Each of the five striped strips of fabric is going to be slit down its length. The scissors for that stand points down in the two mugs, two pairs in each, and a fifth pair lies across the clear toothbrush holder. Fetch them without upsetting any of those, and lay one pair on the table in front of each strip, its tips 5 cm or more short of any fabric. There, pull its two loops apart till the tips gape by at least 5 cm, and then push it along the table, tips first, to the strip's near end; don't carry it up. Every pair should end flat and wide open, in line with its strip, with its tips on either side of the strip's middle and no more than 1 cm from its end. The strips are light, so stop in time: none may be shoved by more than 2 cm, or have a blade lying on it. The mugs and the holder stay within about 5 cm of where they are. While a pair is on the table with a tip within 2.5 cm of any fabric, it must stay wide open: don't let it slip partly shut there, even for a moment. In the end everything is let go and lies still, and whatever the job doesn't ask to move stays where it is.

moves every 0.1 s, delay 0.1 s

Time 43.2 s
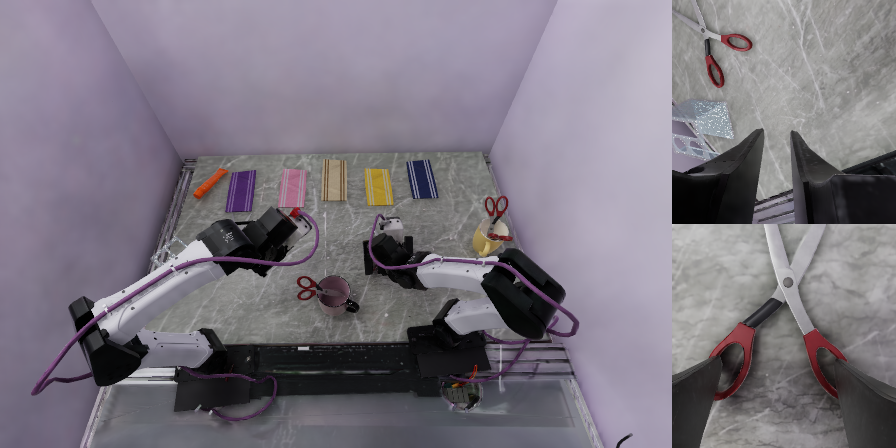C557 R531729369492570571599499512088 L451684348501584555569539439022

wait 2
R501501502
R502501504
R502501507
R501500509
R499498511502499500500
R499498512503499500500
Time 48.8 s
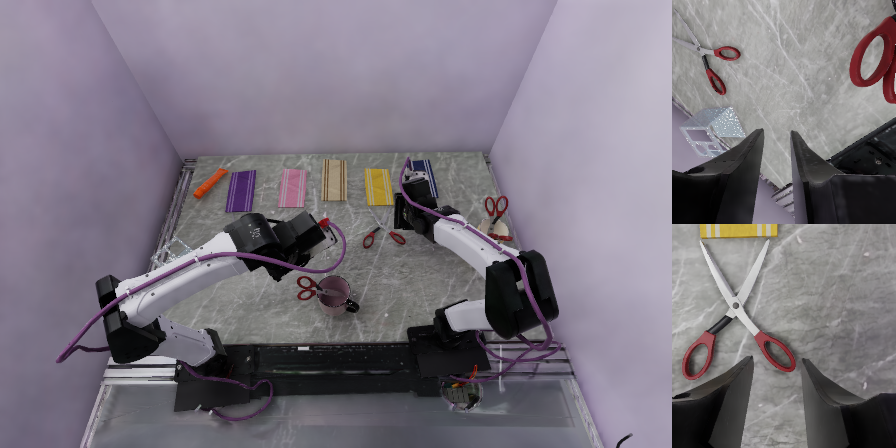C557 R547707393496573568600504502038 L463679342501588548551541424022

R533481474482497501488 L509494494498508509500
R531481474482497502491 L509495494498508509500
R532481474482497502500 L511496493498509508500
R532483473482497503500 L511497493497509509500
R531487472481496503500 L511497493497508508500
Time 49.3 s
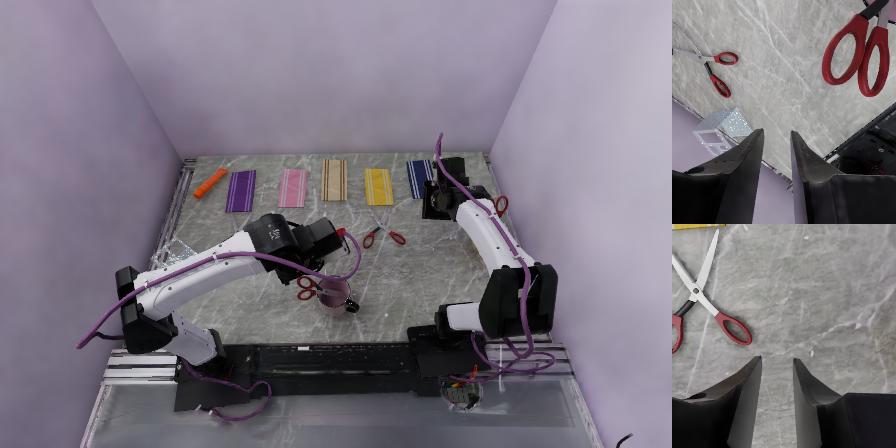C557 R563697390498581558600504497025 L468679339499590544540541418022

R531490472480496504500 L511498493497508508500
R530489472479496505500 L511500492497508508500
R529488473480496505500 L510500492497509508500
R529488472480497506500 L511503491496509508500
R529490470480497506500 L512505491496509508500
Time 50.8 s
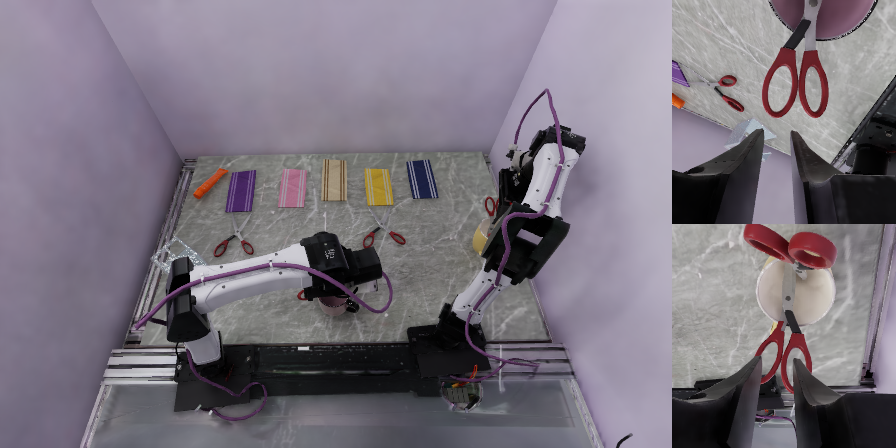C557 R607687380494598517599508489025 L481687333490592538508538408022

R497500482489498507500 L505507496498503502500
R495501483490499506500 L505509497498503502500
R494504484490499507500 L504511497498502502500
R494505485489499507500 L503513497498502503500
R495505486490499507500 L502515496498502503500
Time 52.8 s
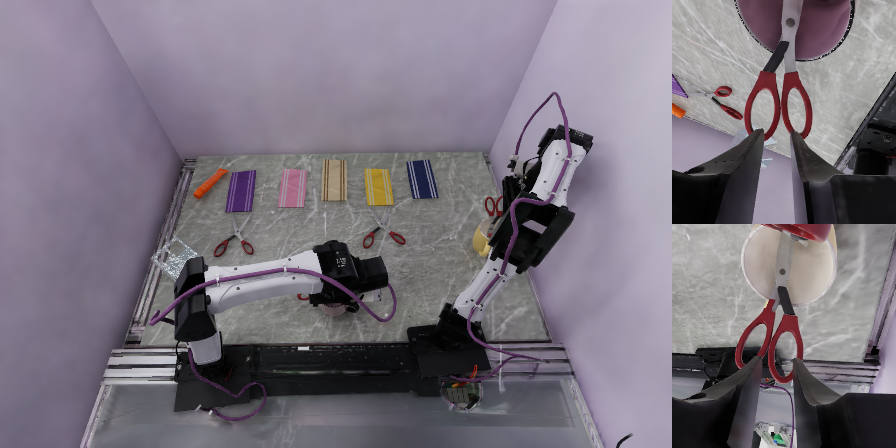C557 R608689375485599501598515488025 L483692331489593535503536407022

hold
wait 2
R499503500498503497500 L499503502502501500500
R498506498495505494500 L497508503504502500500
R497509497492508491500 L497513505505503500500
R495512497490509489500 L500513507507504498500
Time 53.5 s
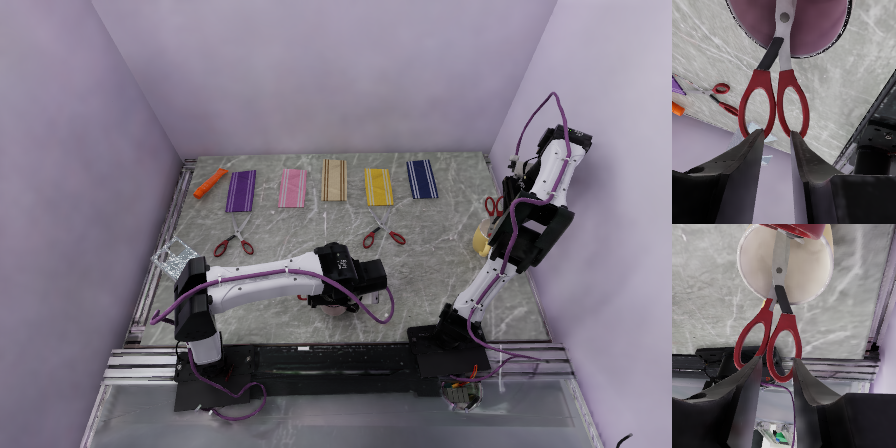C557 R609690375487599499598512486025 L481695331485593535501535406022

R495514497489510488500 L504508510508504496500
R496514497489511487500 L505504511509503494500
R498514496490510488500 L505501511508502494500
R499515495491510489500 L504500511507501494500
R500515493493507492500 L503499510506501495500
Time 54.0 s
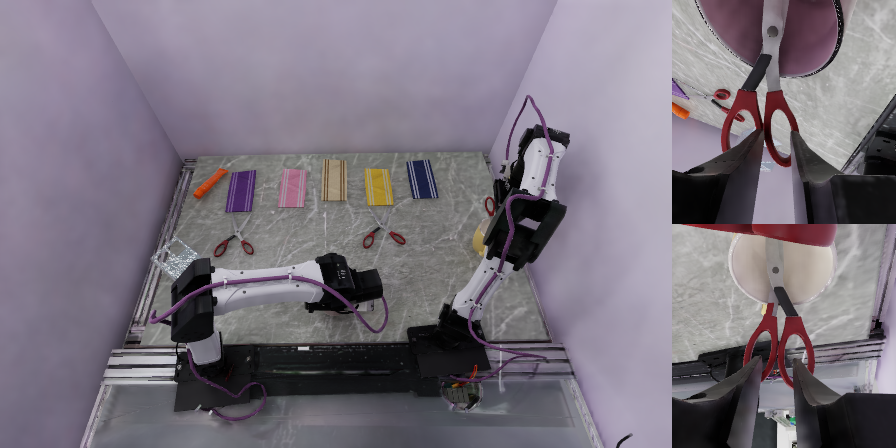C557 R606693374499599488597499477025 L480701331485591538497538407022

R500515493496505494500 L502498510505501495500
R500513494498503496500 L502497509505500495500
R500511495499502497500 L502497509504500495500
R500508495500502497500 L501498509504500496500
R500506495501501497500 L501498509504499496500
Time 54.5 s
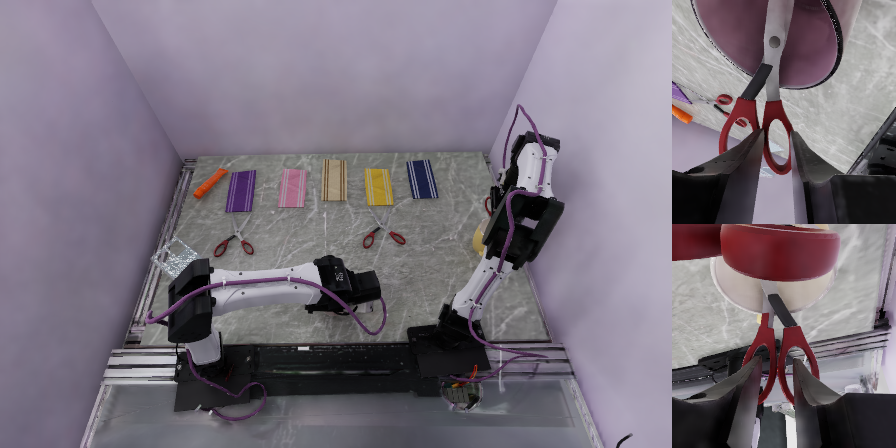C557 R606698372502598482596494473025 L480703332486591539496539408022

R500504496501501497500 L501497509504499496500
R500500497502501497500 L501496509504499496500
R500498498502501497500 L501495508504499496500
R499498498502501498500 L501494508504499496500
R499498498502501498500 L501493508504498496500
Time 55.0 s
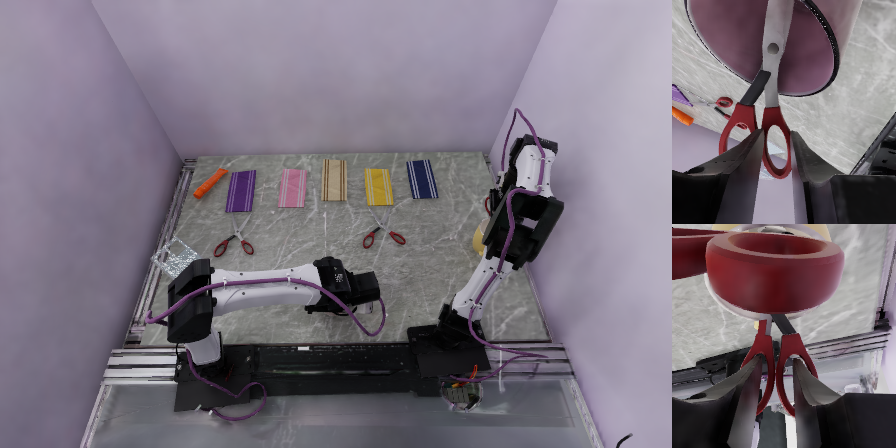C557 R606700372502598481596493473025 L480704332487591539495539408022

R499498498 L501493508504498497500
R499499499 L500495506503499498500
L500497504
hold
hold
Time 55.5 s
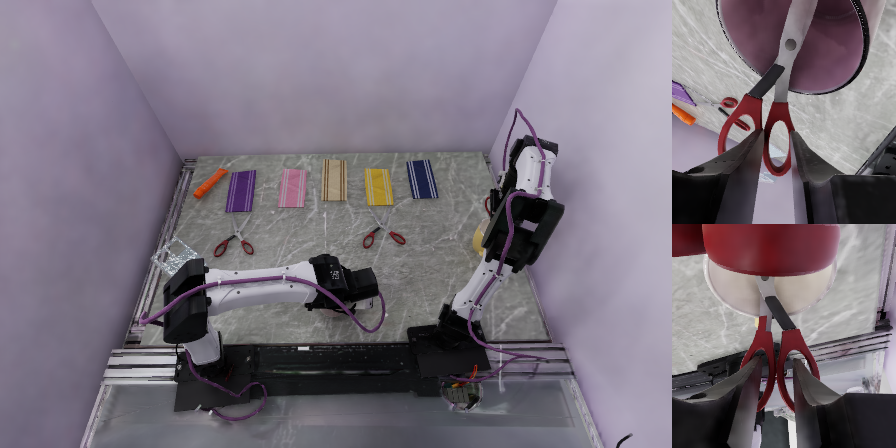C557 R606699371504598483596492472025 L480702334489590542498542409022

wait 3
R500500499 L501498499
L502496498
R500500499500500500495 L503494497
R500500499500500500495 L505492496
L506490496498504500500
R500499499 L506489495497508500500
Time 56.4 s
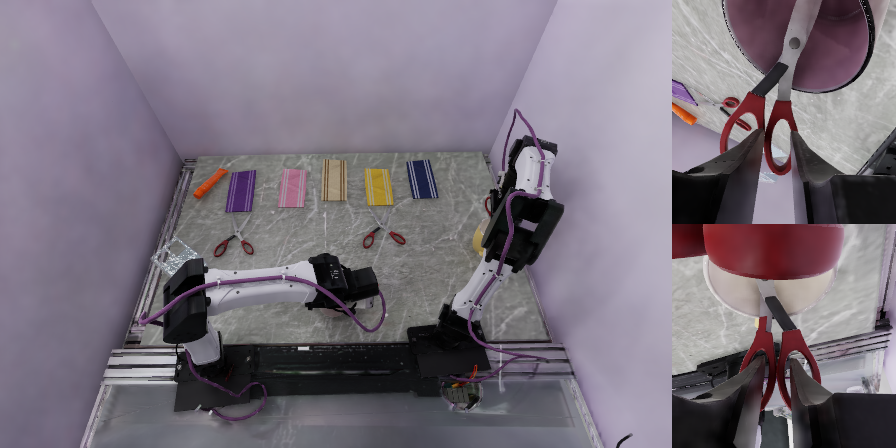C557 R606700371504598483596491472021 L480701334490590543498543410022

R500500498 L505489495495513501500
R500500498 L505488495493517500500
L506489494494514499500
L506492493494510498500
R501498500 L506497493495506499500
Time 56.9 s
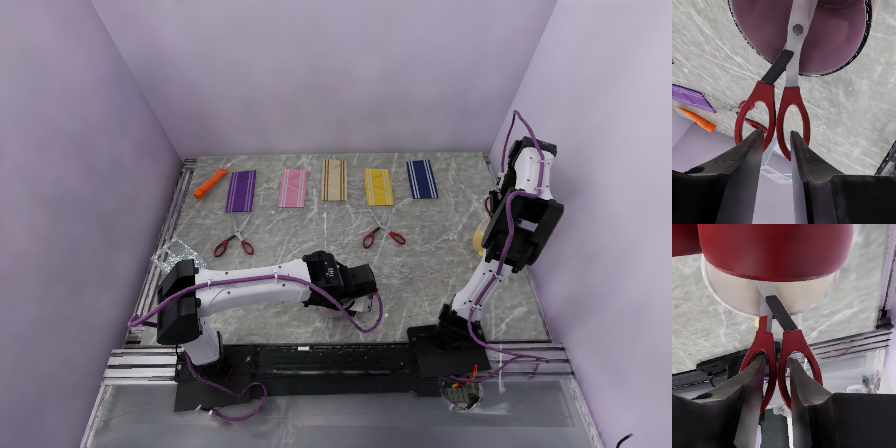C557 R605700371503598482596491472021 L480698335493591542486541410022

L506500493495504499500
L505500493496502499500
L505500493496502498500
L505499494497501498500
L504499496
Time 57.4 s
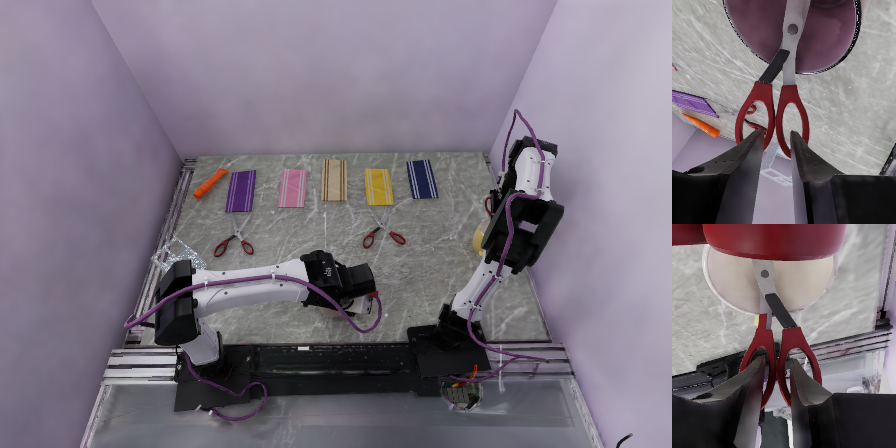C557 R605699371504598483596491472021 L481698334495592540483538409022

L503498498
L502499499
hold
hold
hold
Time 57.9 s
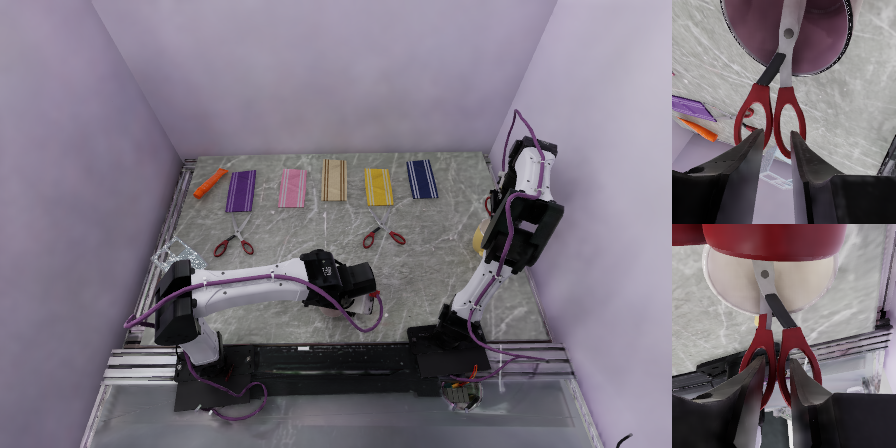C557 R605699371504598483596491472021 L481698333496592538483537409022

R500501500499500501479 L499501502499501500500
R500500500499500500479 L498502504498502499500
R500500500499500501483 L497503506497503499500
R500500500499500501484 L496504507497504498500
R500500500499500501484 L496506508498503498500
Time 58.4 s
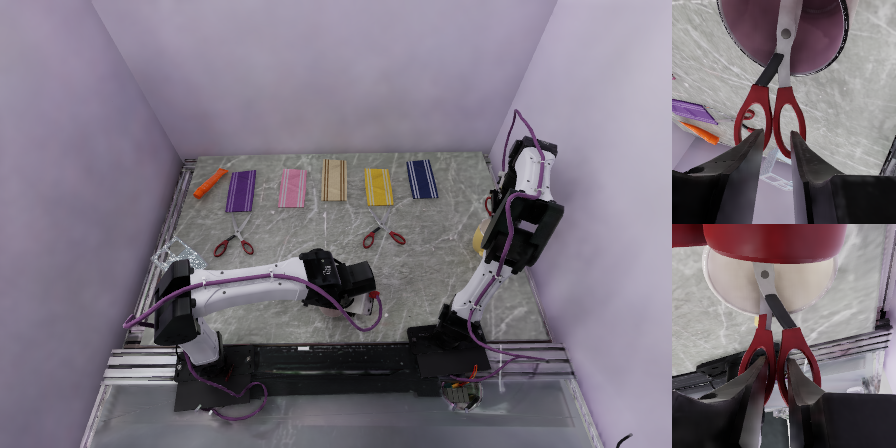C557 R605699371504598483596491472017 L481697334497593536481535408022

L496509507498503498500
L496513506
L496515505
L497514505
L497513505
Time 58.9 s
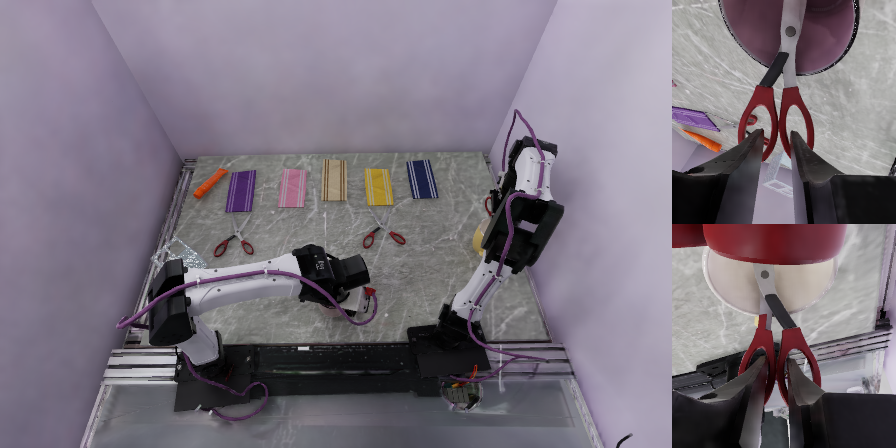C557 R605699371504598483596491472017 L480699335499594535479534408022

L497512505
L496512505
L497510504
L498508503
L498507503
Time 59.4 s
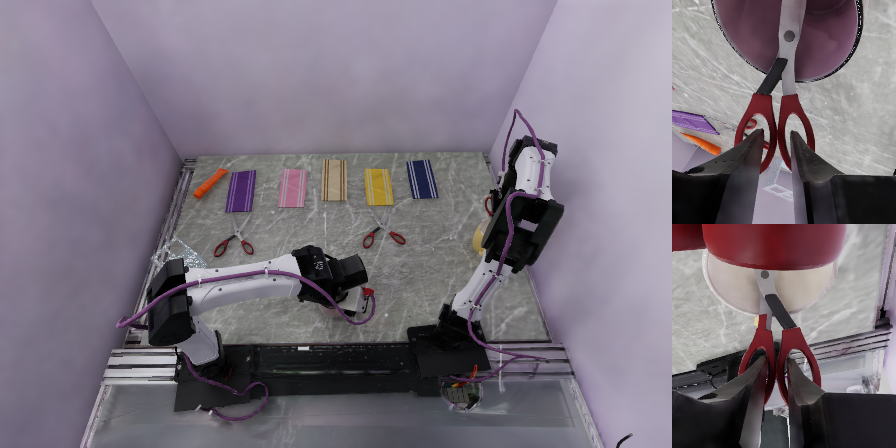C557 R605699371504598482596491472017 L480701336500594534479534408022

L498507503
L497507502
L497507502
L497506502
L499503502
